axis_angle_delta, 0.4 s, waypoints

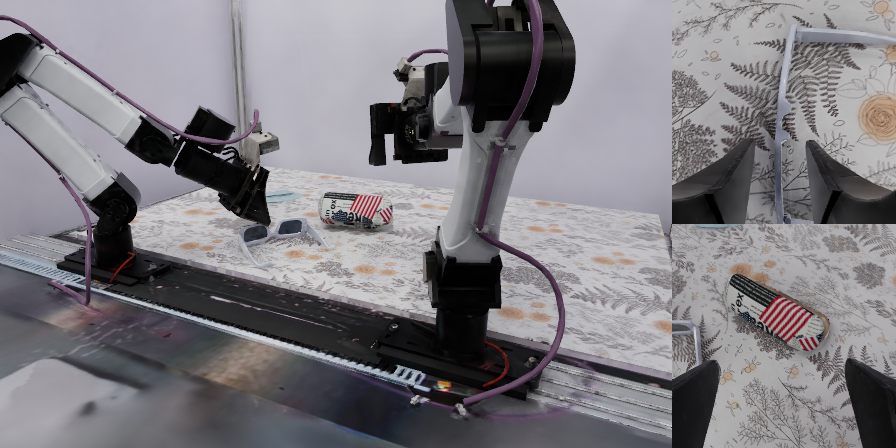R 300 -95 188, 67 72 -20, 73 -69 -1, 83. L 217 142 64, 78 -37 -51, -49 -86 -12, 33. Camera -578 -427 383, 84 43 -33, 46 -89 0

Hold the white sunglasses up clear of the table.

right position: 0.0 0.0 0.0; gripper: 8.4
left position: -0.3 0.5 -0.8; rotation: 0.51 0.52 0.68 1.5; gripper: 3.2
